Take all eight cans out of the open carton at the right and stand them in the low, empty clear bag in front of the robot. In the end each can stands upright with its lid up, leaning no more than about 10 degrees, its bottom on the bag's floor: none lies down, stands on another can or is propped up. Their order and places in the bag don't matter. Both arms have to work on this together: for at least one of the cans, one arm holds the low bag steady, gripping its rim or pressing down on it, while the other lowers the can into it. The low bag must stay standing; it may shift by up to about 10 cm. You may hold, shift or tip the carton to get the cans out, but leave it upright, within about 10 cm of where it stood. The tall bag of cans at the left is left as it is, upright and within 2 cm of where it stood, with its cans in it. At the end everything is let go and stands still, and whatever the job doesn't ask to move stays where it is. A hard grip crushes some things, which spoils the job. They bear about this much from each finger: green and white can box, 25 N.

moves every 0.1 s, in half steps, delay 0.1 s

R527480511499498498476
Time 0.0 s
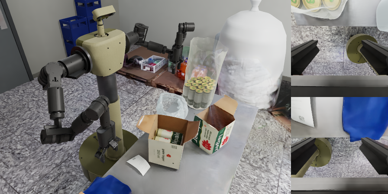C534 R453711422498600499441498419079e407672426 L561685604499600501445500417079e564653646

R551462518499494496476
R560456524498492494484
R560456524498494494500e541456493
R570448527497492492505e547444494
R578440528497490492500
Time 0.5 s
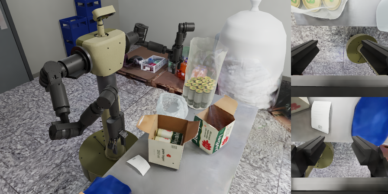C534 R470700428504600496446499416053e419663428 L561685604499600501445500417079e564653646

R581440529497492492500
R582440531497490492500
R582440533497490492500
R581440532497492492500e549432517
R581442532497492492500e544428518
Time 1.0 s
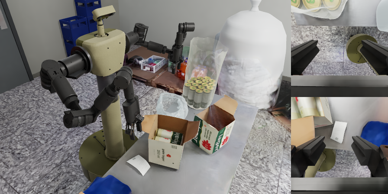C534 R490685437511599493452499412053e434650433 L561685604499600501445500417079e564653646

R582440531497490492500
R582440531498490494500
R581440532498490494500
R581440532497492492500
R582440533497492492500
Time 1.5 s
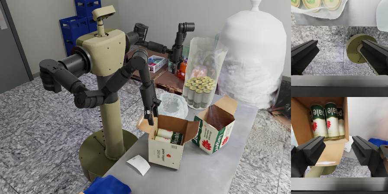C534 R515667446519598491460500408053e447628444 L561685604499600501445500417079e564653646

R582440533497490492500
R582440533499490491500
R544468518499496496500
R508492504
hold
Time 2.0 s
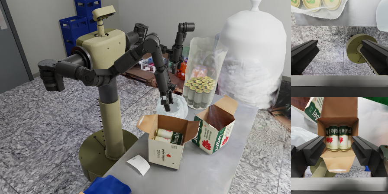C534 R531655453525596490466499406053e452614455 L561685604499600501445500417079e564653646

hold
R497502499
hold
R506530501506498501500e500516493
R522600507511496502500e497556482
R530676518519494504500e493596476
R520714532525496505500e485616474
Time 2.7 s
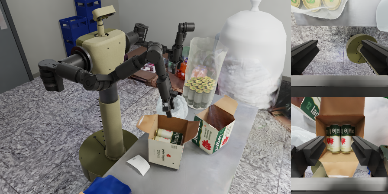C534 R535676455525597498469506405053e451622453 L561685604499600501445500417079e564653646

R503698537522500504500e478606479
R495632528517500503500e482572488
R495552511507500503500e492528496
R499508503
hold
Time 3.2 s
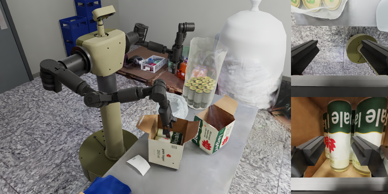C534 R535705459521597510468516407053e448639450 L561685604499600501445500417079e564653646

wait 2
R500502500
R501504502
R501504502
R501504502
R499504503
R499504503
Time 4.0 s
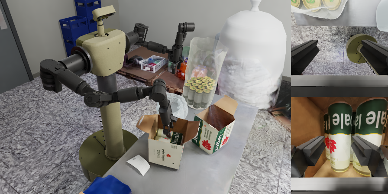C534 R535705460522597510468516407053e449639450 L561685604499600501445500417079e564653646

R501506502
R501506502
R502504503
R501504502
R500504500
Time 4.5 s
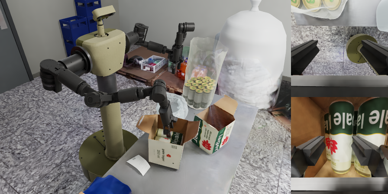C534 R536706460522597510469517407053e449640450 L561685604499600501445500417079e564653646

R500504500
hold
R500504500
R500506500
R500506500
hold
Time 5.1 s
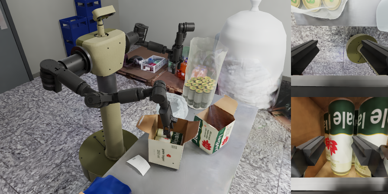C534 R536708460522597510468517407053e449640450 L561685604499600501445500417079e564653646

R500502500
R500504500
R500506500
hold
R500502500
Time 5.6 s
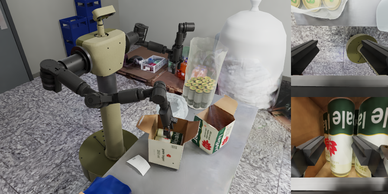C534 R536708460522597510468517407053e448641450 L561685604499600501445500417079e564653646

R500504500
R500506500
R498504501
R499504498
R500506500
R500506500
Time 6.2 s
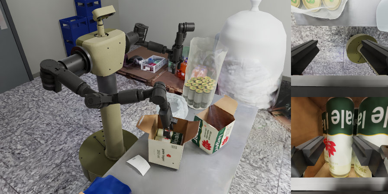C534 R536709460522597510469516406054e449641451 L561685604499600501445500417079e565652646

R500504500
R500500500
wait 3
R500504500496500501500 L498498490499500498500
R500508500490500502500 L496496476496500498500
R500508500488500504500 L495496472e507478507
R500506500491498504500 L495496475496500498500e509472516
L496496476
L496496473496500498500
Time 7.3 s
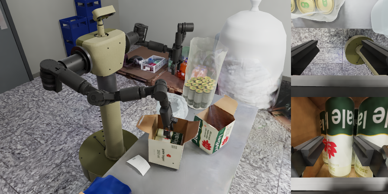C534 R536710460520598503468509406056e450640453 L560685598501600498445499417079e566649646

L495496472493500497500e504484502
L496496476e505480507
R500502500500500500484 L496496476496500498500
R500502500500500500484 L493496473
R497508502500500500488 L493494473496502498500
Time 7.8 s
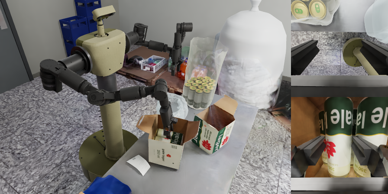C534 R536710460520598502468508406051e450640453 L558683591503600494445496417079e567646644

R498502501500500500490 L495494472496502498500e504486495
R500502500500500500490 L497496482e504486502
R501502502500500500490 L494492485496500498500
L492490479
R500486500 L488482469496500498500
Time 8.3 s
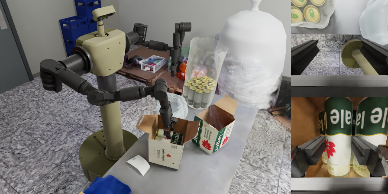C534 R536710460520598501468508406050e450639453 L557682585505599491444495417079e567642639

R499470498 L483472461493500497500
R497454499 L471456440489500495500
R501440497502500499490 L462444421488500494500
R502428499 L461440415488502494500
R502420499504500499490 L461440415485502493500e489444435
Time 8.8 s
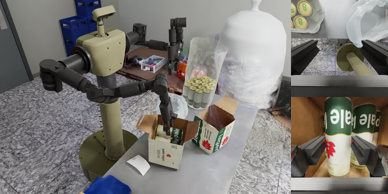C534 R535700459519598502468508406050e451634453 L550671570509598483445490417079e566635627

R502416499 L461440415485502493500e484442438
R502416499503500498490 L462438417488502494500
R499418503 L462438417488502494500
R500420507503500498490 L462440417487502492500
R499446513507504500490 L473460443491500494500
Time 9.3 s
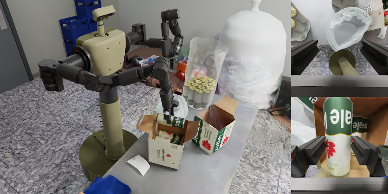C534 R534676460520598506468512406050e452618455 L539653545515594470443483420079e561620610

R499472516512510504490 L485478471493500497500
R497474531519518506490 L486478469
R495468545523524508490 L483472461495500496500
R496474539517518507490 L484478467495500496500
R498482528512512504490 L488484476496500498500
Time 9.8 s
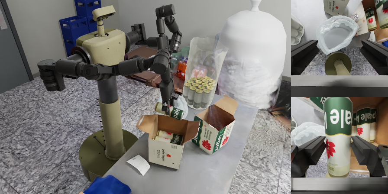C534 R533669468516597519453524415050e453606460 L534647536517592465442481421079e556613603

R497484524511510502490 L491486480
R497486524511510505490e497472514 L491486480496500498500
R499492516508508504490e498470518 L494492487
R500492510511510505490 L496496488494500499500
R501496512517516507490 L494496485491500497500
